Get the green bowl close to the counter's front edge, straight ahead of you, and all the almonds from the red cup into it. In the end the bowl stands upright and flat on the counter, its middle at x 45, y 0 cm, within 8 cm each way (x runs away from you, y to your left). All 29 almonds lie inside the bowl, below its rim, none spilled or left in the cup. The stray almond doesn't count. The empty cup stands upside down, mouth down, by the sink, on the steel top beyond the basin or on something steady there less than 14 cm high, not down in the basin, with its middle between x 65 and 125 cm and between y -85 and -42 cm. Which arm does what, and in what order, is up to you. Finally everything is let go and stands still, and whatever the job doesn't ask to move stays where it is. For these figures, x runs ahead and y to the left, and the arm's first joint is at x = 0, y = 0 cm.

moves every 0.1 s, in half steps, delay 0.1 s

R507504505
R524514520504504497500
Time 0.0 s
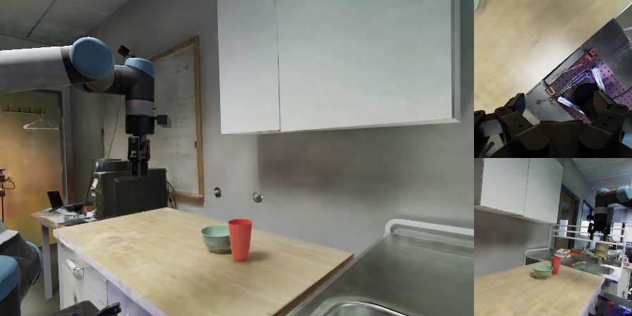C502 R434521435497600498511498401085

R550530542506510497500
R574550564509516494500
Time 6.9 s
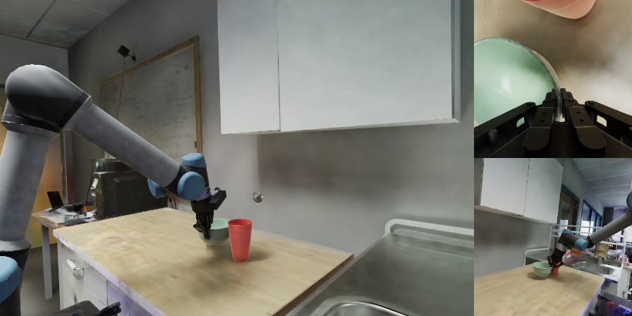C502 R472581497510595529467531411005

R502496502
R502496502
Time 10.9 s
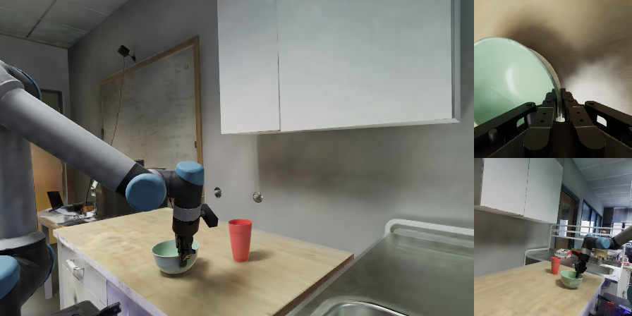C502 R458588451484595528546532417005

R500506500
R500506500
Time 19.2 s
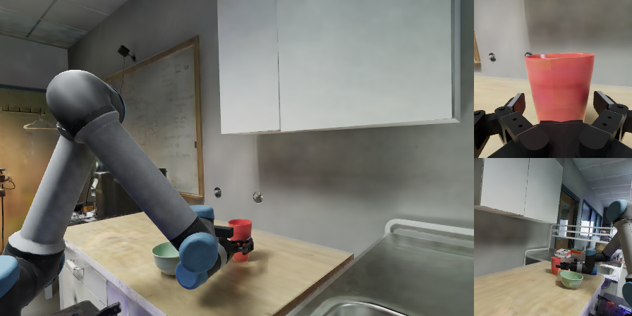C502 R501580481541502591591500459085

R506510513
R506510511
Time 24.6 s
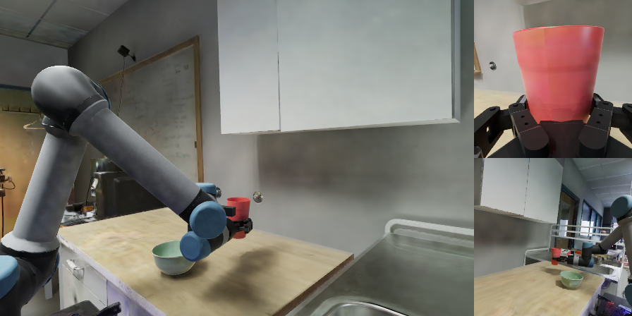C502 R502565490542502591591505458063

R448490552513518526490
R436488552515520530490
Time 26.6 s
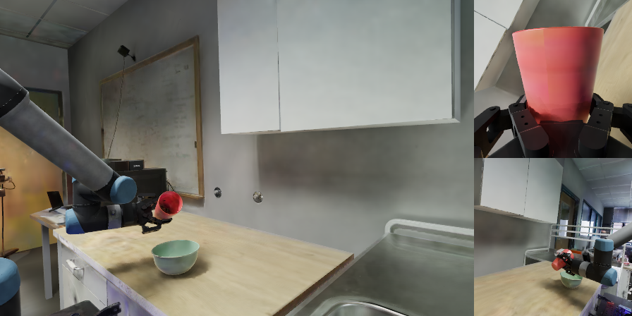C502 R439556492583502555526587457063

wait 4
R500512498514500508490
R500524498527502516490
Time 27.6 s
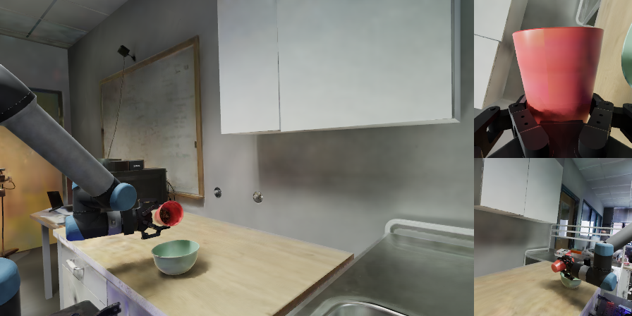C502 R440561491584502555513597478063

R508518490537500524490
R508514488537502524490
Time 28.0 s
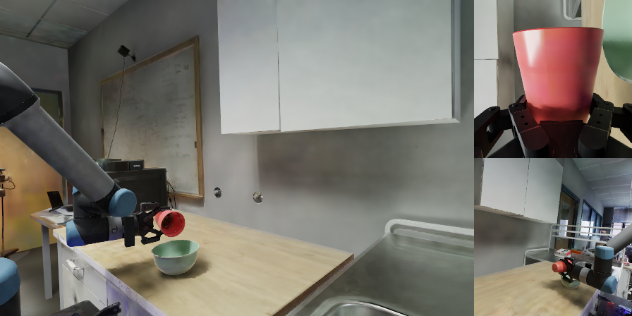C502 R441564490584502555497600501063

R510502486530500519490
R510502486527500518490
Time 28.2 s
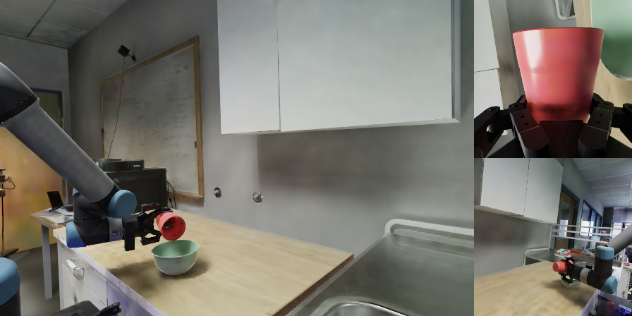C502 R442565488584502555490599512063

R510498486525502518490
R510496486527500518490
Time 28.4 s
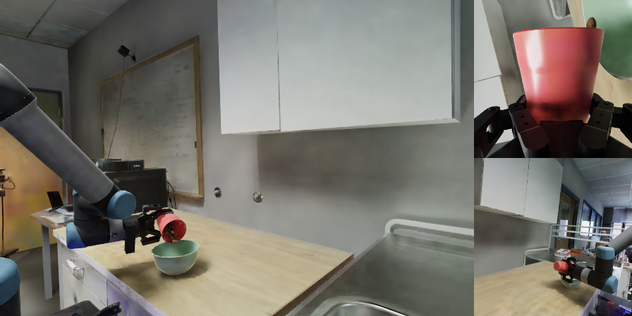C502 R443565487584502555485597520063

R510492486525500516490
R510494486525500516490
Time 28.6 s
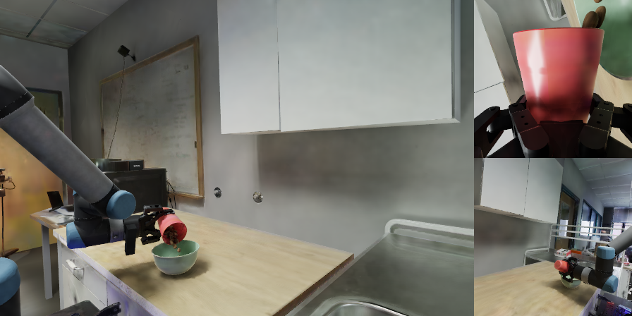C502 R443565486584502555479594528063

R510494486525502516490
R509496484525500518490
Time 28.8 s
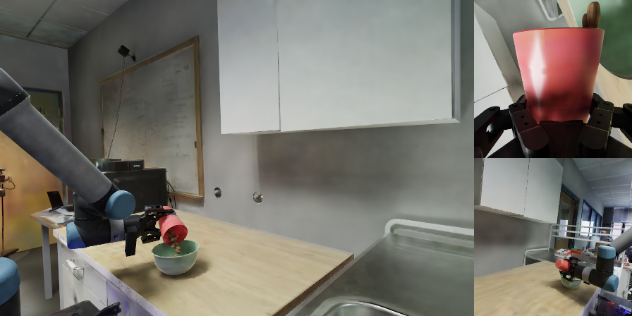C502 R444564485584502555475590535063

R509492484525500516490
R511490484525500516490
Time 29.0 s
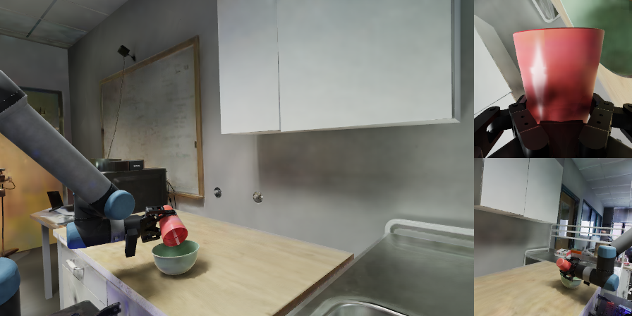C502 R445564483583502555470585542063

R511490484527502518490
R511490482527500518490
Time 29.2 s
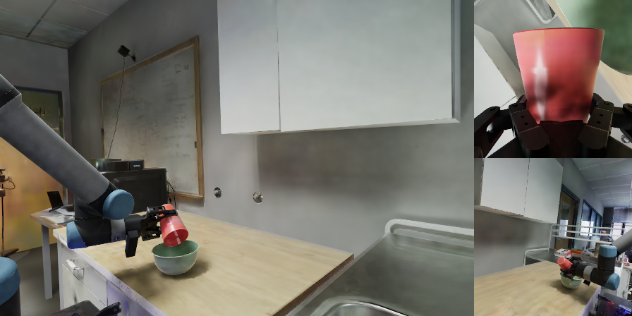C502 R446563482584502555466580549063

R511486482530500519490
R513484480530500519490
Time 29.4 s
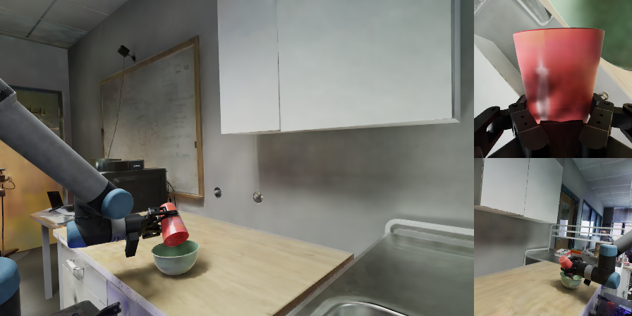C502 R447562480583502555462573556063

R515480479532502523490
R514480477535502524490
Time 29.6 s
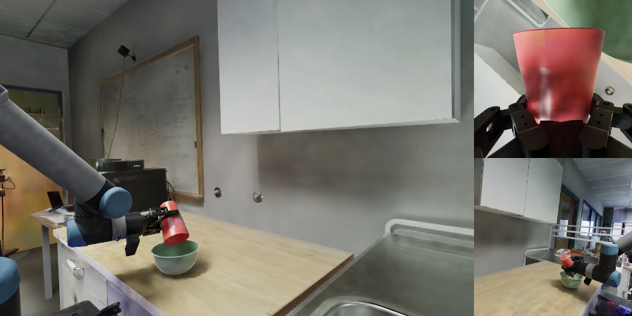C502 R448560479583502555457565563063

R514470477537500524490
R514464477539500524490
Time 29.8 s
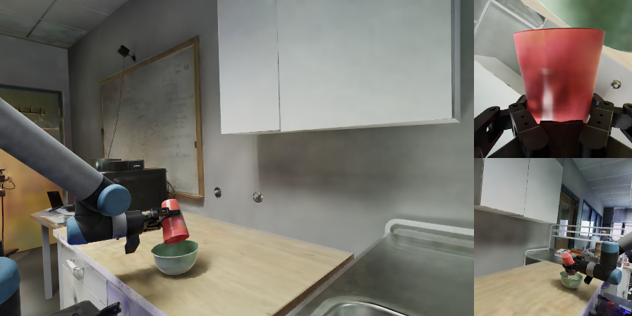C502 R450558477584502555453554570063

R514458477539500524490
R514460477537502526490
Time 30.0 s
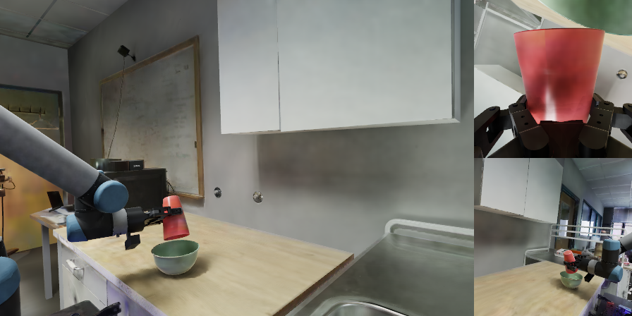C502 R451555475583502555449541576063

R510472486523500516490
R505486495509500507490
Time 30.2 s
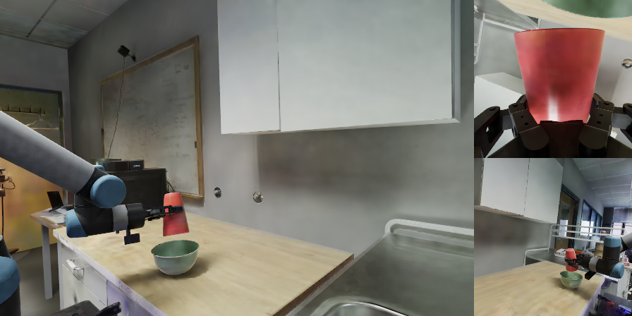C502 R452552473584502555447529580063

hold
hold
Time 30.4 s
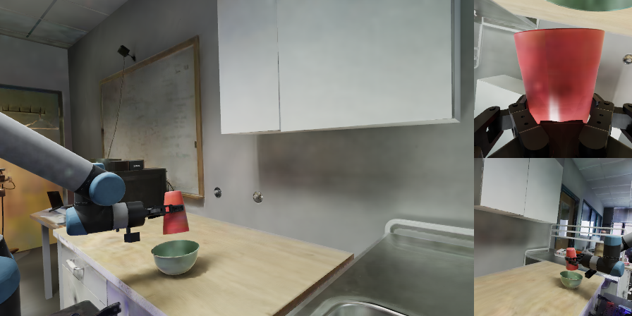C502 R452551472583502555446526580063

hold
R509496505
R531492513502502500490
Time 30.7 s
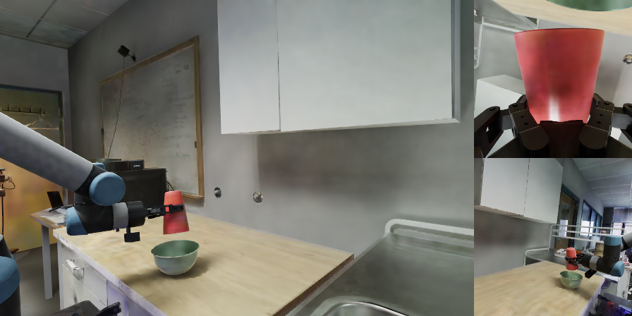C502 R453551472583502555446526580063

R565484525502504502490
R603478535505504503490
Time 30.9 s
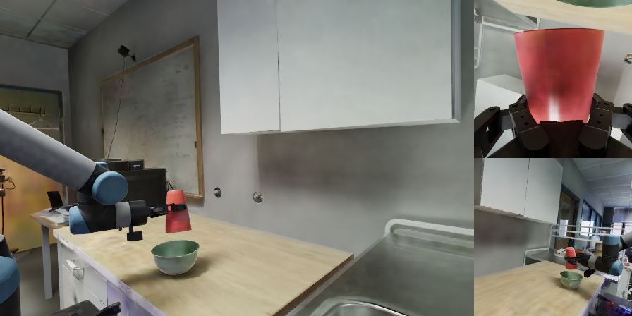C502 R456550474584502555447526581063

R639474541505506505490
R674476543507506505490
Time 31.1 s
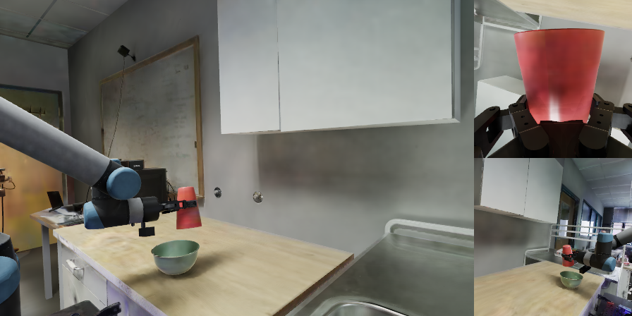C502 R466548477585502553448524582063

R703480538507508505490
R730492525507508507490
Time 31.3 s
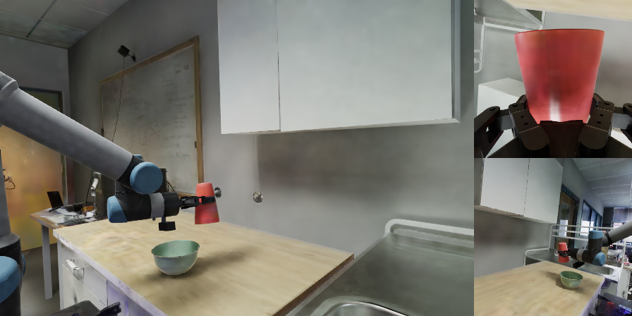C502 R482545481586502552449521583063

R749504509507510507490
R762520489510510508490
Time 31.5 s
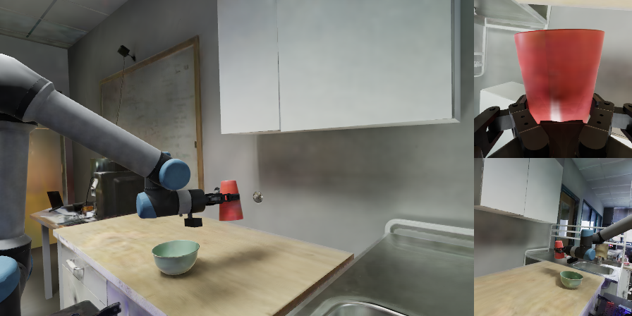C502 R503544483587503549451519585063

R770534467509510507490
R770550443510510508490
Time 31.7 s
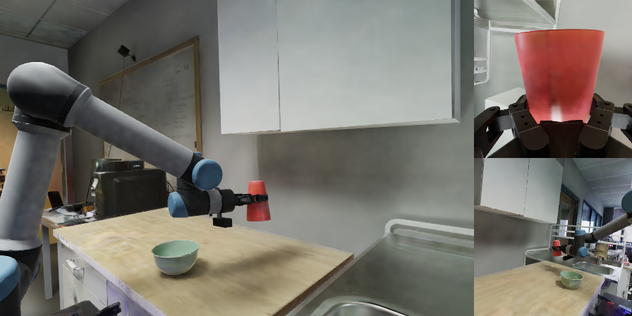C502 R527546482588503547454515587063

R760564420509510507490
R745576401510510508490
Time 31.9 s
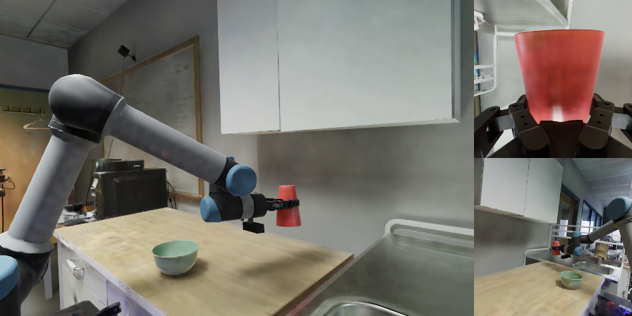C502 R552551477590504544456511589063

R724584386509510507490
R696586381509508507490
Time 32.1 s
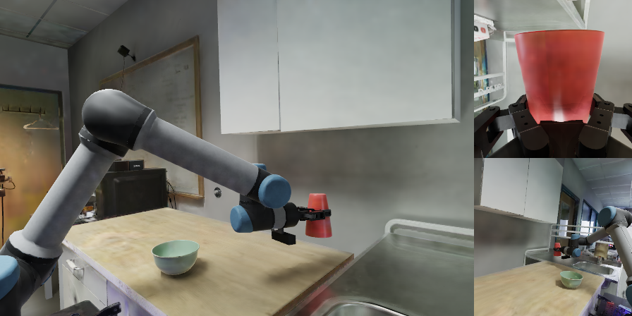C502 R574557467591504541459508591063

R668586379509508505490
R639582387507506505490
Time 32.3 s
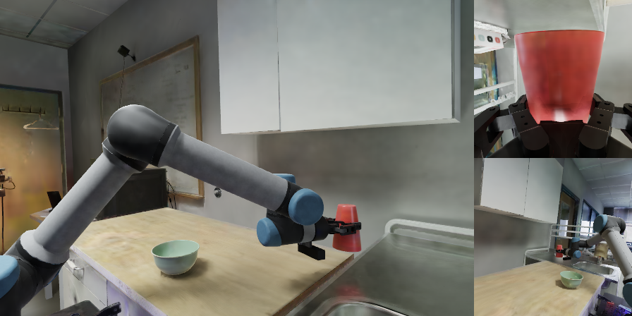C502 R592565456592505539461504592063

R607570402505506503490
R576556424505504503490
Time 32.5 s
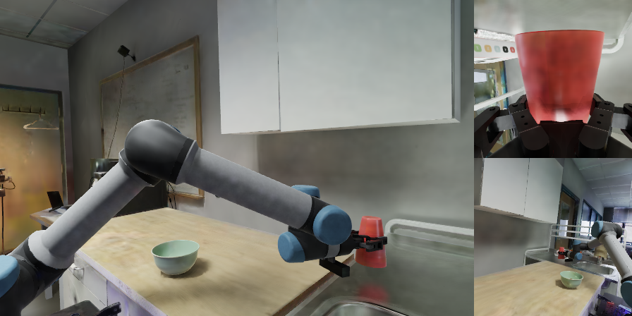C502 R604572446593505537463502593063

R544536452
R519518478
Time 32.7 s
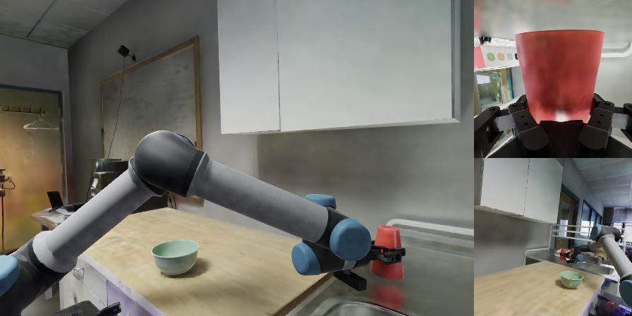C502 R610576440593505536464501593063

R505508495
R500504500
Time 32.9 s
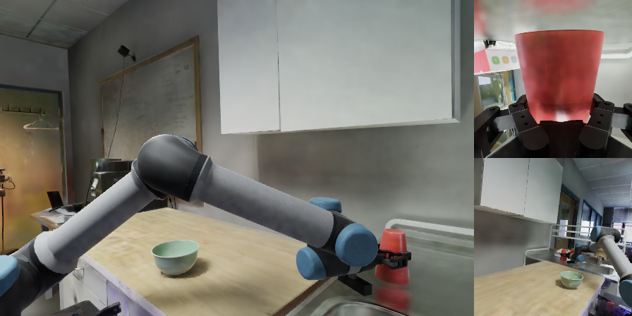C502 R612577438593505536464500593063

R500504500
R500504500
hold
R500504500
R500506500
R500508500
R500508500
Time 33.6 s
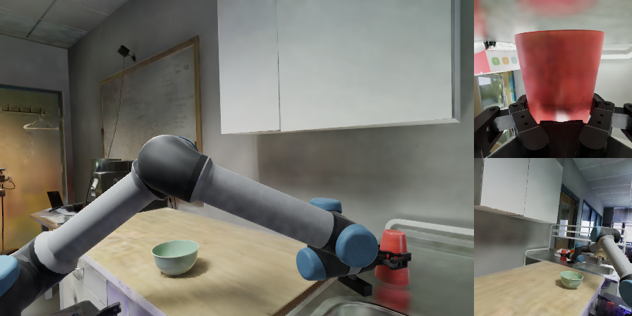C502 R612578438593506536464500593063

R500508500
R500510500
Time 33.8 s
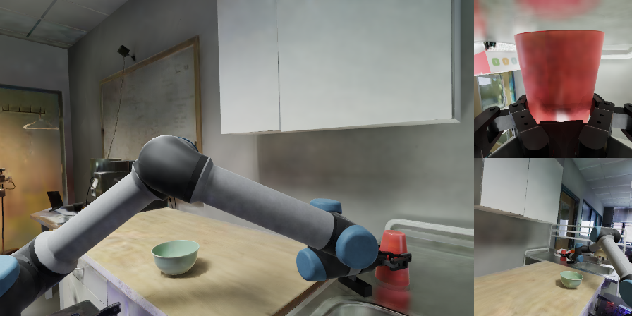C502 R612578438593505536464500593063

R498510500
R498510500
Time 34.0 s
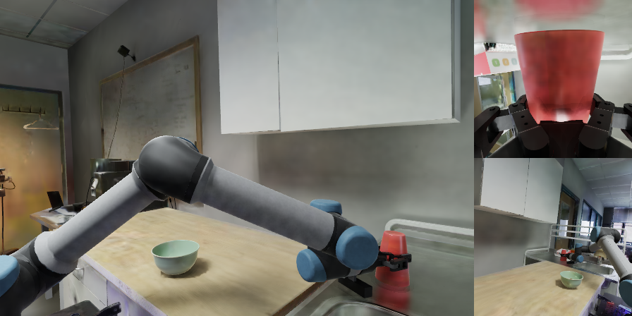C502 R612579438593505536464500593063

R498510500
R500508500
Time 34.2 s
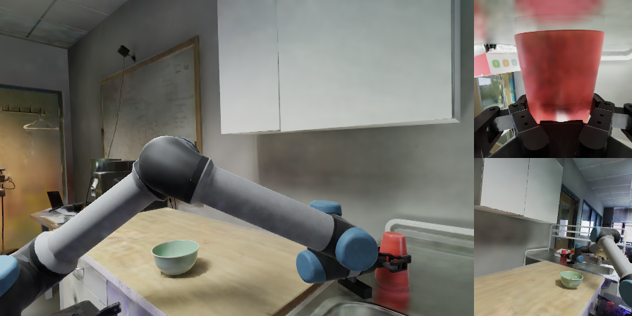C502 R612579438593506536464500593063

R500508500
R500508500
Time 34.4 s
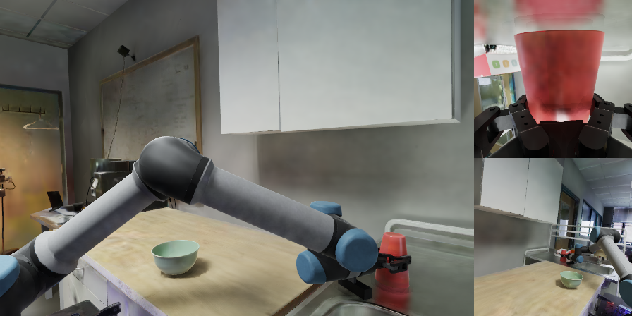C502 R612580438593506536464500593063

R500508500
R500508500
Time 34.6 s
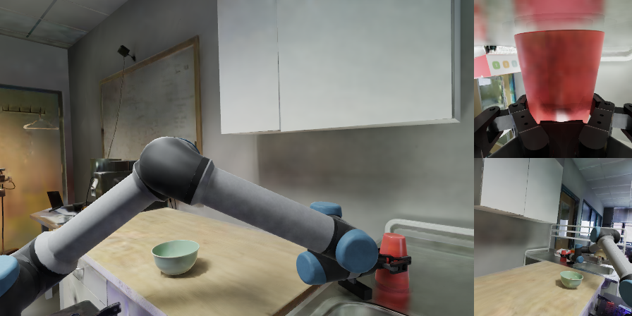C502 R612580438593506536464500593063

R500510500
R498510500
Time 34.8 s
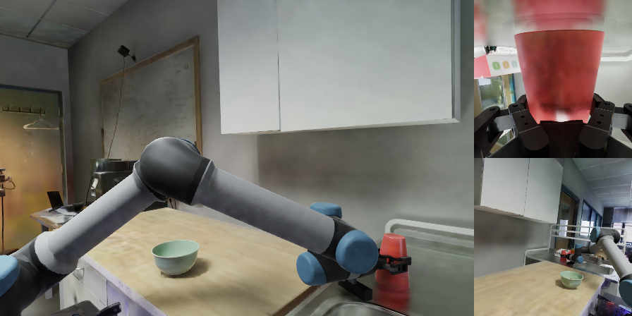C502 R612581438593505536464500593063

R498510500
R498510500
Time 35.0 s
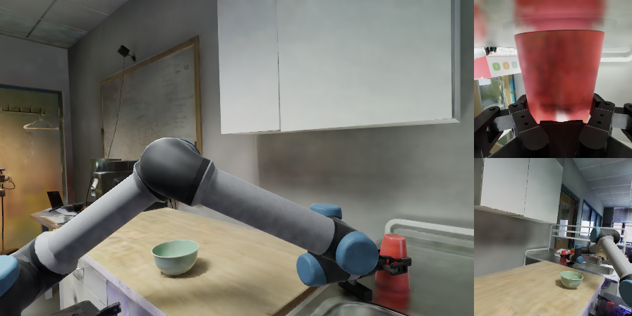C502 R612581438593505536464500593063

R500510500
R500500500
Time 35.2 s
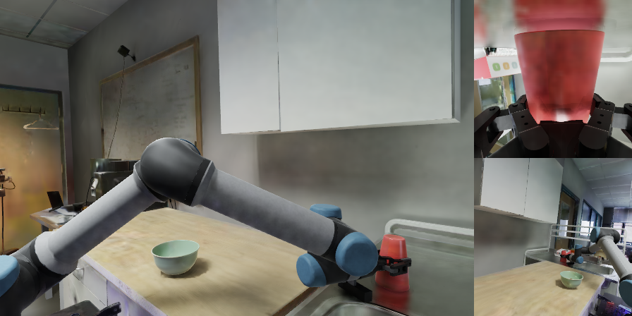C502 R612581438593505536464500593063

hold
hold
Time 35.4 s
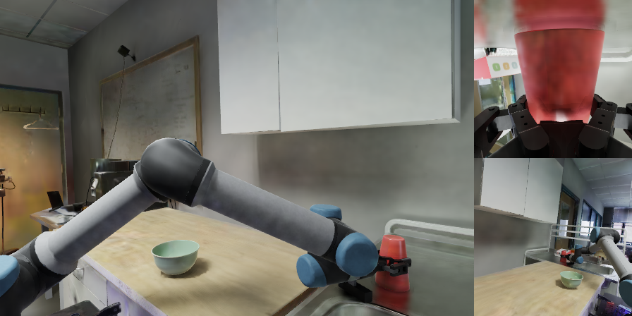C502 R612581438593505536464500593063

hold
hold
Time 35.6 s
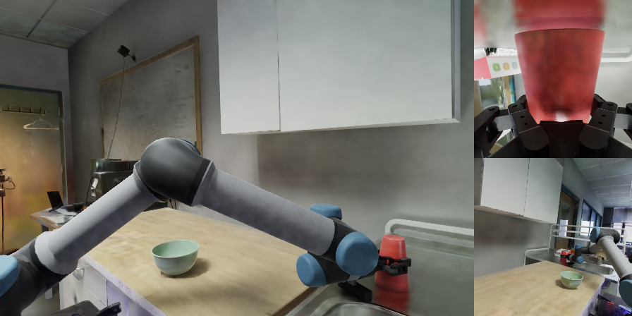C502 R612581438593506536464500593063

R500500500500500498522
R500500500500500498522
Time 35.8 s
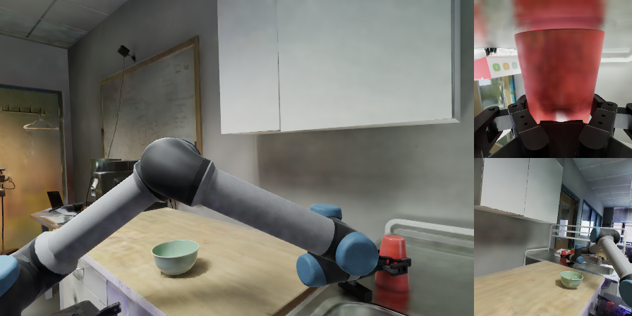C502 R612581438593506536464500593063

R500498500500500500522
R500498500500500500516
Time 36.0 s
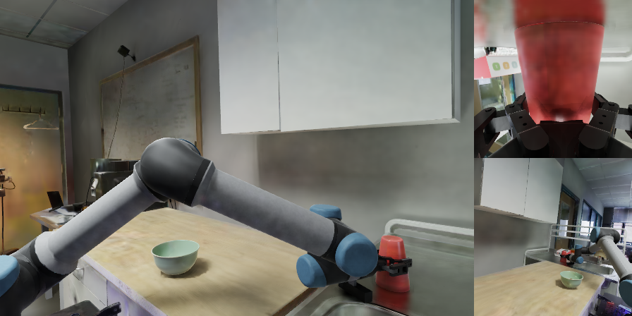C502 R612581438593505536464500593076

R498492498
R493484497
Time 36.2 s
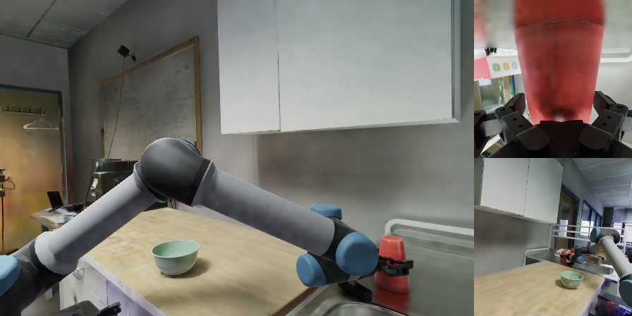C502 R612581438593505536464500593085

R470454489
R448426481
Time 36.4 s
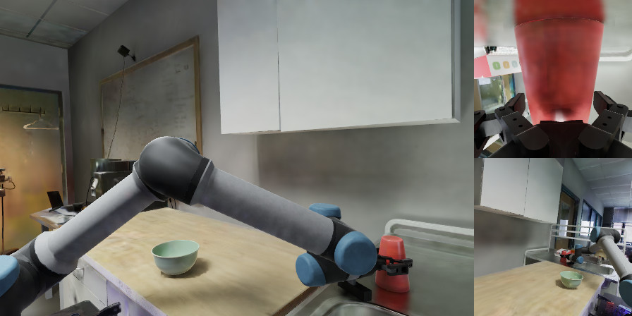C502 R611580438593505536464500593085

R430406474
R430404472
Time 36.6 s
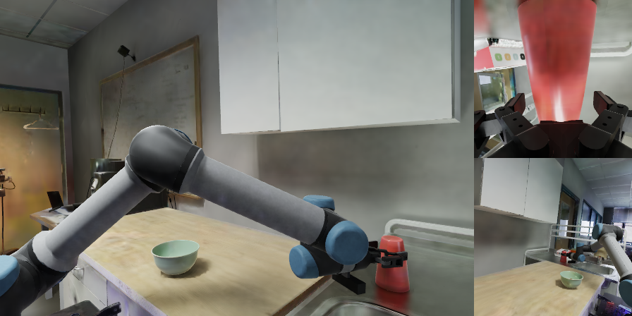C502 R605573436593505536464500593085

R439420474
R450436478
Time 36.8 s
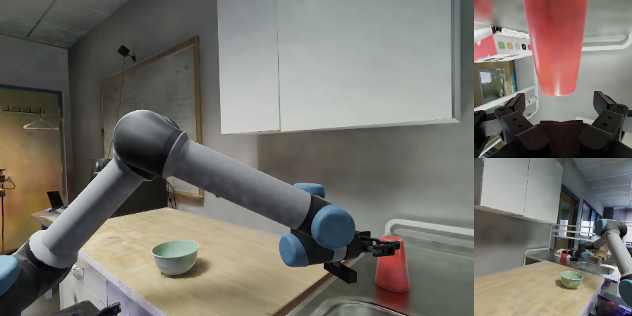C502 R599565434593505536464500593085

R474464488
R489482494
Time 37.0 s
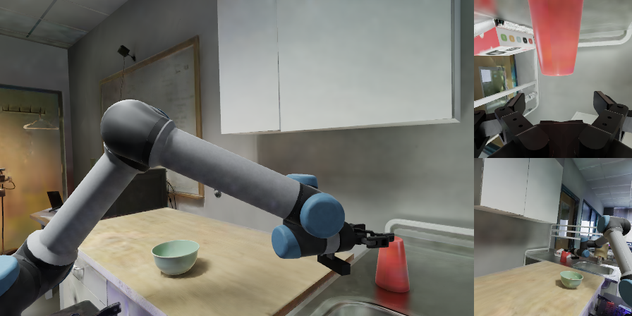C502 R595560432593505536464500593085

hold
hold
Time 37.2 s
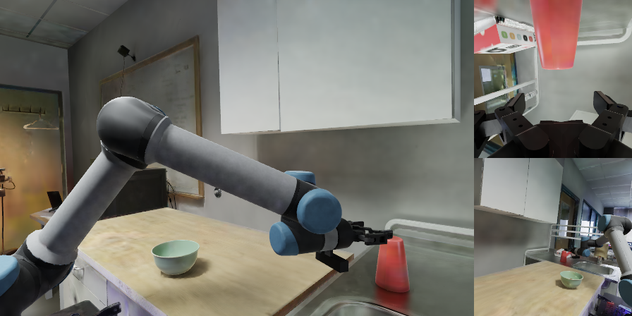C502 R595559432593505536464500593085

hold
hold
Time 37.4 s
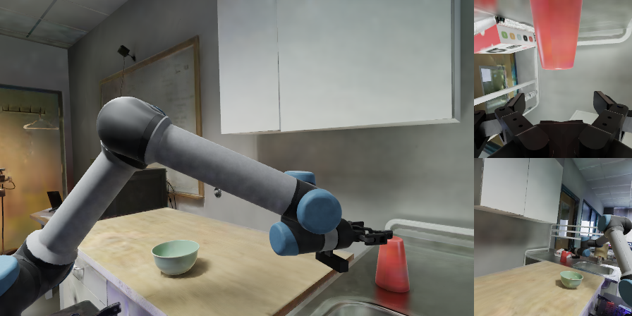C502 R594559432593505536464500593085

hold
hold
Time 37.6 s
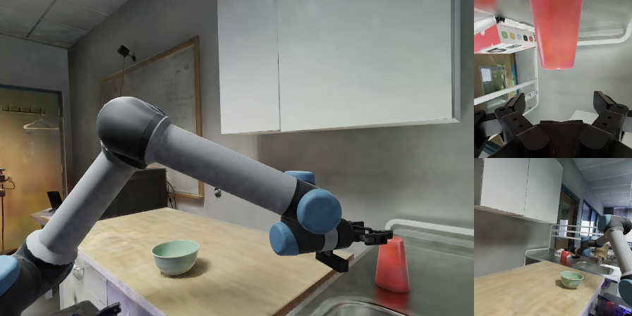C502 R595559432593505536464500593085

hold
hold
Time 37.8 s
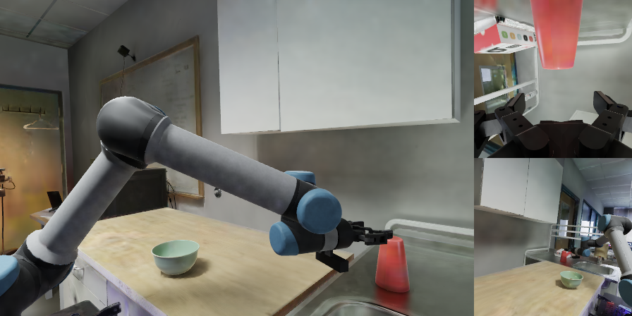C502 R594559431593505536464500593085

hold
hold
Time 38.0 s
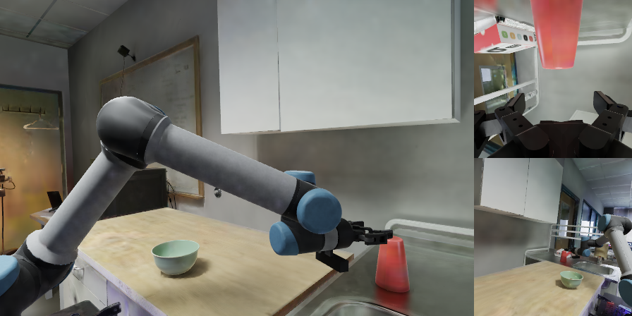C502 R594559431593505536464500593085

hold
hold
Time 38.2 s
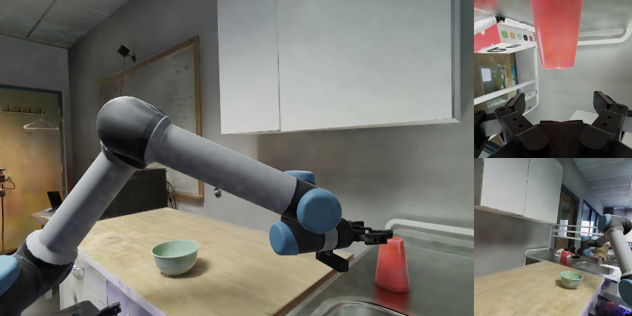C502 R594559431593505536464500593085

hold
hold
